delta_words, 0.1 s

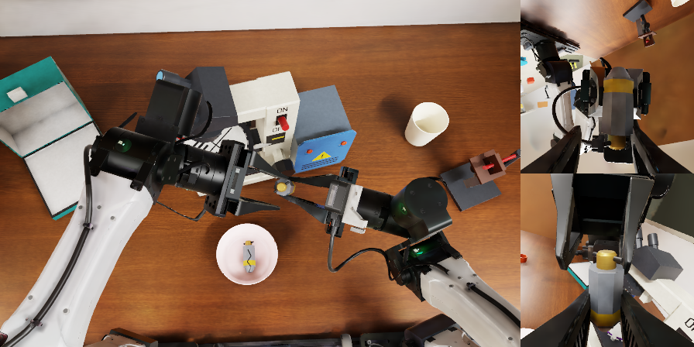R 52 616 221, -97 -3 26, 25 -39 89, 24. L 27 588 206, 90 43 -10, 27 -35 90, 42. Camera 888, 1 93 37, 100 -1 0

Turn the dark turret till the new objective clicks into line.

R right 1 up 2 near 1 tipaway 0 close 10 L left 31 up 8 away 3 tipaway 4 cw 1 open 1
